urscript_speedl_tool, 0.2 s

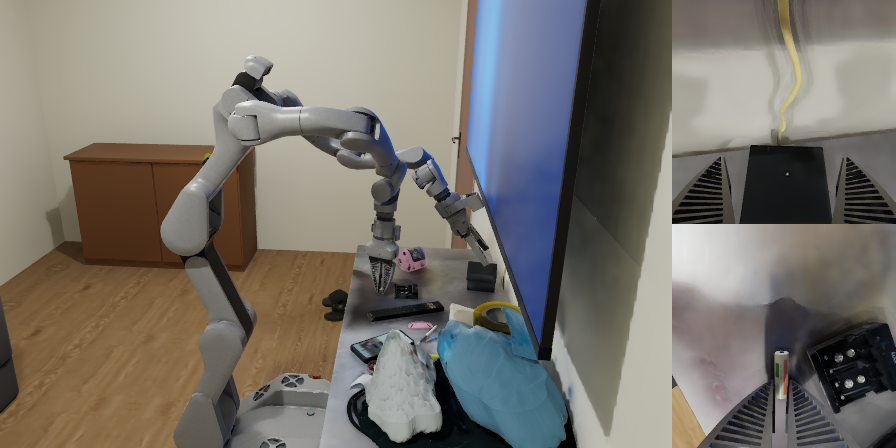R 149 871 1767, -3 100 -7, 87 -1 -48, 13. L 495 776 1826, 59 79 -14, -23 0 -97, 118. Base. Camera 887, 0 34 94, 100 0 0

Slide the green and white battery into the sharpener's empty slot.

speedl(in_tool([0.009, -0.010, 0.002, 0.02, 0.00, 0.00]), a=5) # right
rq_move(197) # right
speedl(in_tool([-0.012, -0.002, 0.001, 0.00, -0.01, 0.01]), a=5) # left
rq_move(0) # left
set_base([0.000, 0.000, 0.00])
